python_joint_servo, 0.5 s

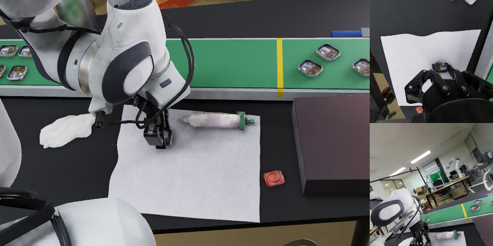R joints 23 23 -20 -144 32 164 65, 448 -23 18, 0 0 -100, 100 -3 0, 46. Camera -123 -204 748, 63 14 -76, 9 -99 -11
arm.servo_j([0.402, 0.397, -0.354, -2.516, 0.551, 2.857, 1.132])
arm.gripper.move(0.046)

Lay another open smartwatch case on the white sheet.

arm.servo_j([0.402, 0.393, -0.354, -2.520, 0.551, 2.857, 1.132])
arm.gripper.move(0.061)
